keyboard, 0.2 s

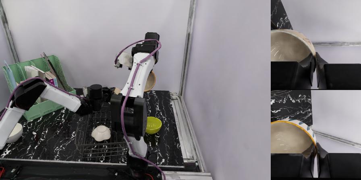R 37 356 856, -28 53 80, 6 -82 56, 5. L -129 535 980, 14 3 99, 6 -100 2, 6. Camera 732, 0 48 88, 100 0 0

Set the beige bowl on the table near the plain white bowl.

R> x5 L> d1 f5 x6
